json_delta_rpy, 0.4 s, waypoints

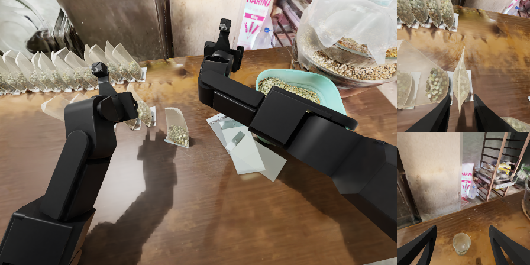R 744 -70 154, 93 -29 -21, -29 -96 4, 69. L 536 217 115, 69 -8 -72, 10 -97 21, 30. Base. Camera 218 26 517, 50 -1 -87, -1 -100 1

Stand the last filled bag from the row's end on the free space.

{"right": {"position": {"x": -0.1, "y": 0.7, "z": -0.8}, "rotation": {"roll": 0.1, "pitch": 0.2, "yaw": 0.0}, "grip": 0.70}, "left": {"position": {"x": -39.9, "y": 20.2, "z": 70.0}, "grip": 0.70}}
